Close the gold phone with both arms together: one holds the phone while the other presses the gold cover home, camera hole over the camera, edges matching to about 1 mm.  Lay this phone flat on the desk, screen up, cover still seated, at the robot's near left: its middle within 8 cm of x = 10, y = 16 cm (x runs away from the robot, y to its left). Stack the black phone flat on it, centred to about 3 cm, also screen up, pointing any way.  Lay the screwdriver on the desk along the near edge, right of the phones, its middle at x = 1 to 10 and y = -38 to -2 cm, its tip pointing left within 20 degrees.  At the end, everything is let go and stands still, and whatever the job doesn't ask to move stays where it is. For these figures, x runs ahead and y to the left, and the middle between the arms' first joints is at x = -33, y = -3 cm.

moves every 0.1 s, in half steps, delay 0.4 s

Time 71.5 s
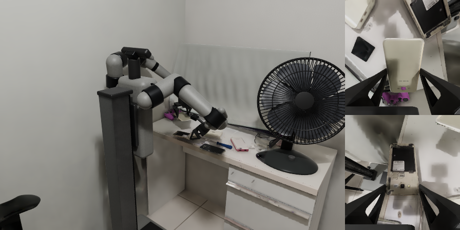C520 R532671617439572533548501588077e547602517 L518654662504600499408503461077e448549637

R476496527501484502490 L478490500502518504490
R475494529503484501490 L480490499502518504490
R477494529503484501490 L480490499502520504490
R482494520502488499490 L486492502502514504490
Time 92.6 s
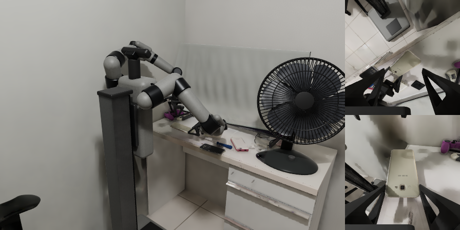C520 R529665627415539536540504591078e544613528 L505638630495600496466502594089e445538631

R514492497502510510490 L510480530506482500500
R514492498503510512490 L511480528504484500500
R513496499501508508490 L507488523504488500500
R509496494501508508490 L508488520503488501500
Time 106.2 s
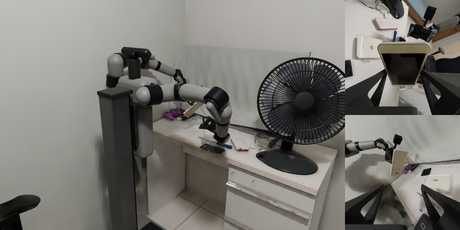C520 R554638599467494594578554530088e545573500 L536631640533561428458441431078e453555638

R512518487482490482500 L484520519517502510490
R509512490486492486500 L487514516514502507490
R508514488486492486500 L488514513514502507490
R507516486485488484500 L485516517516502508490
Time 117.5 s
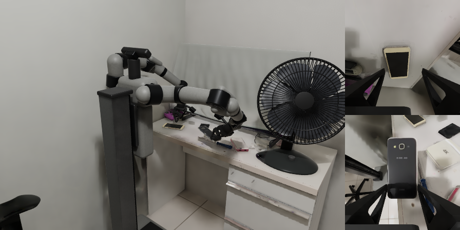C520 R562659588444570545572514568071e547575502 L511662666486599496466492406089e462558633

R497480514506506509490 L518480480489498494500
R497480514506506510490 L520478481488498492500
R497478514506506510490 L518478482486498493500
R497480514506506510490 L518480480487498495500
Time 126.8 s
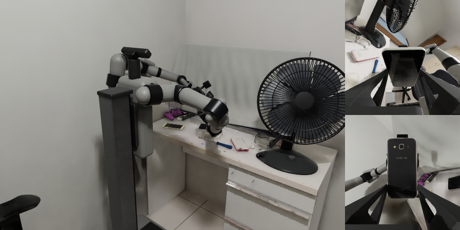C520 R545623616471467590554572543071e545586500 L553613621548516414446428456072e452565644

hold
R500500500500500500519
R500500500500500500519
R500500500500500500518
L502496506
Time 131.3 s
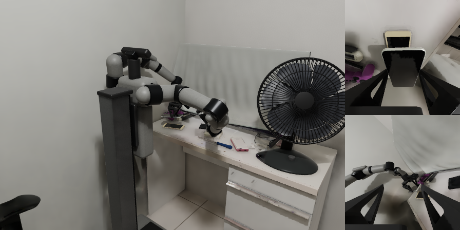C520 R545623616471467590554572544088e545586500 L501657670485599499467494406072e454552636

L485514517506502504490
L483514518506500504490
L483514516506500504490
L489510511506502504490
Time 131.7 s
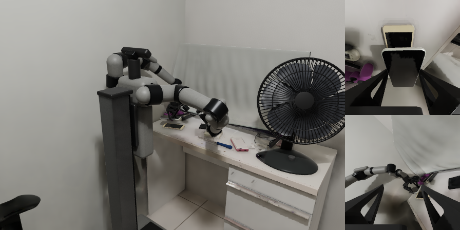C520 R545623616471467590554572544088e545586500 L499660672483598502466496406072e454554636

L491504510
L493500509
L493500509
L493500509
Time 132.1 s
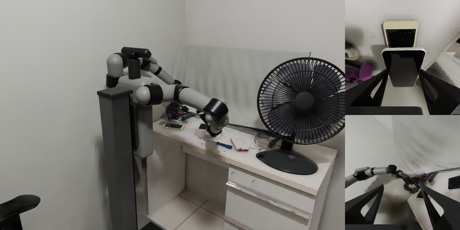C520 R545623616471467590554572544088e545586500 L498662673482598504466497406072e454555637

L493500509
L494500507
L497500503
hold
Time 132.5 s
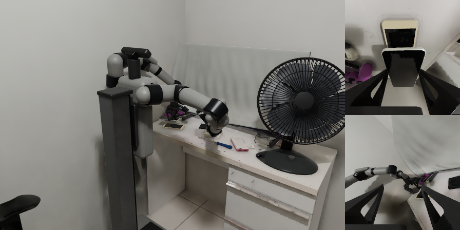C520 R545623616471467590554572544088e545586500 L497663673481598504466497406072e455556637

hold
hold
L517518495
L530532490
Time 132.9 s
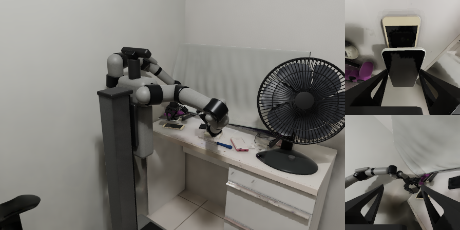C520 R545623616471467590554572544088e545586500 L497663674480598506466499406072e455557637

L536540481
L532534478
L523520488
L513516495
L509518496
L509520494
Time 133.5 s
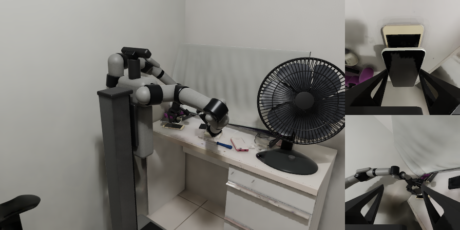C520 R545623616471467590554572544088e545586500 L501668673479598506465499406072e459561636

L506518493
L509516494
L507516497
L509514496
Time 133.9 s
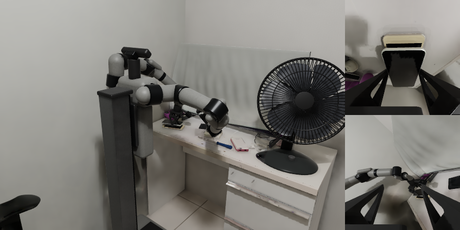C520 R545623616471467590554572544088e545586500 L503671673479598507465499406072e461564636

L507510495
L505504496
L505502496
L505502496
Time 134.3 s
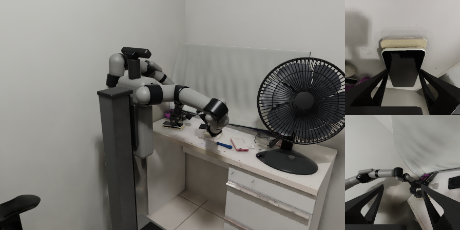C520 R545623616471467590554572544088e545586500 L504674672479598507465499406072e462567636

L505502496
L505500496
hold
L502500499499498498519
L501502497499498498519
L500502500499500498515
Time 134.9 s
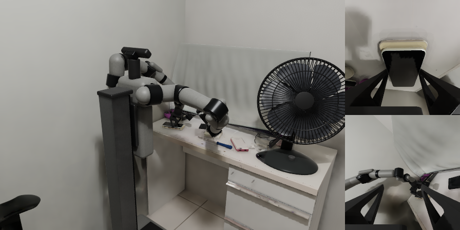C520 R545623616471467590554572544088e545586500 L504675672479598507465499406072e463568635

hold
hold
hold
hold
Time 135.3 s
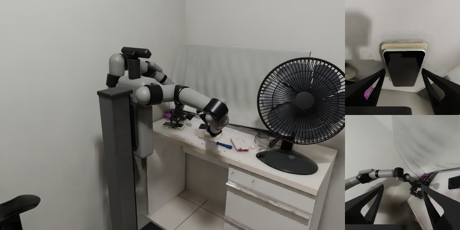C520 R545623616471467590554572544088e545586500 L505675672480598507465500406088e463568636

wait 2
L499484498
L499468498
L484434498
L470408499
L458396502503496503500
L451396503505496507500
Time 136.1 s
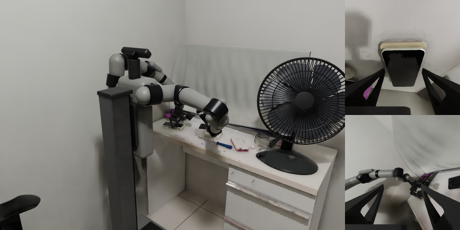C520 R545623616471467590554572544088e545586500 L505674672481598507465499406089e461566636

L453400491502498506500
L454400488502498506500
L453400491504496505500
L453400491504496505500
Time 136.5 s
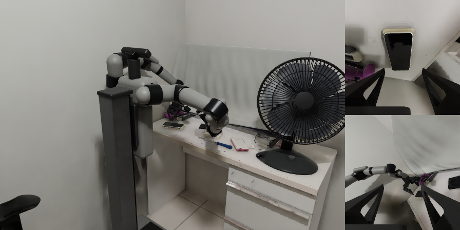C520 R545623616471467590554572544088e545586500 L500658670481598507464500407089e455553635

L453402487502498506500
L452400487502498506500
L470436495e462464476
L490472502e481490497
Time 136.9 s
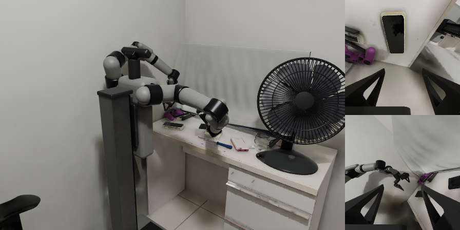C520 R545623616471467590554572544088e545586500 L491640668478597509464501407089e447538630

L495502498
L494506491
L496500495
L497498497
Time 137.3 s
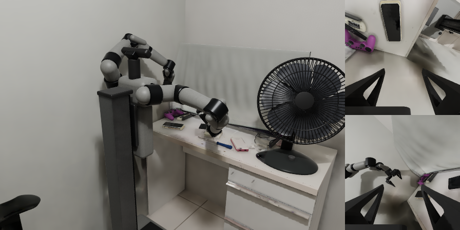C520 R545623616471467590554572544088e545586500 L484625667476596511465502406089e439528623

hold
hold
hold
hold
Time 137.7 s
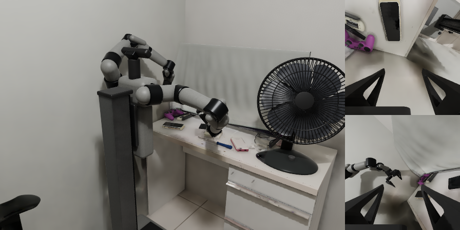C520 R545623616471467590554572544088e545586500 L484626666475596510466501406089e438528624

hold
hold
hold
hold
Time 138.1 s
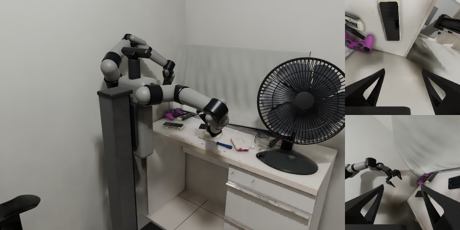C520 R545623616471467590554572544088e545586500 L484625666475596509466500406089e438528624

hold
hold
hold
hold
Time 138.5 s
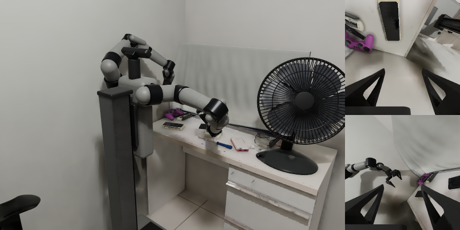C520 R545623616471467590554572544088e545586500 L484625666475596509466500406089e438528624

hold
hold
hold
hold
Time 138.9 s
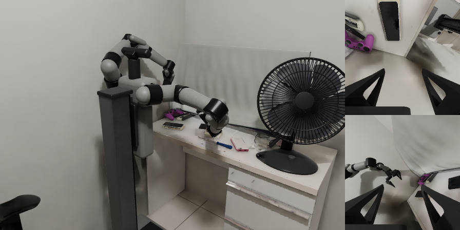C520 R545623616471467590554572544088e545586500 L484625666475596509466500406089e438528624

done
